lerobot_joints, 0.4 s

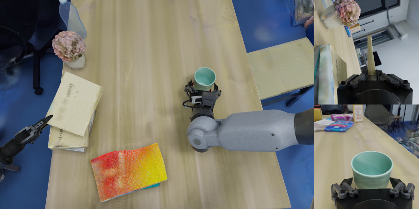R joints -159 -54 82 101 107 33 62, 607 -211 53, 86 -21 -47, -24 -97 0, 89. L joints 65 -18 3 -76 -116 23 61, 462 339 134, 65 -76 4, -26 -17 95, 16. Camera 152 -15 859, 42 -1 -91, -6 -100 -2
{"right_j1.pos": -158.5, "right_j2.pos": -53.8, "right_j3.pos": 82.3, "right_j4.pos": 101.4, "right_j5.pos": 107.0, "right_j6.pos": 33.3, "right_j7.pos": 62.4, "right_grip.pos": 99, "left_j1.pos": 65.0, "left_j2.pos": -18.0, "left_j3.pos": 2.9, "left_j4.pos": -75.9, "left_j5.pos": -115.9, "left_j6.pos": 22.7, "left_j7.pos": 61.2, "left_grip.pos": 18}

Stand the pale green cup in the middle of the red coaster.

{"right_j1.pos": -158.0, "right_j2.pos": -53.6, "right_j3.pos": 81.2, "right_j4.pos": 105.8, "right_j5.pos": 104.6, "right_j6.pos": 35.0, "right_j7.pos": 66.7, "right_grip.pos": 100, "left_j1.pos": 73.5, "left_j2.pos": -15.1, "left_j3.pos": 4.5, "left_j4.pos": -71.5, "left_j5.pos": -127.9, "left_j6.pos": 30.9, "left_j7.pos": 64.5, "left_grip.pos": 0}
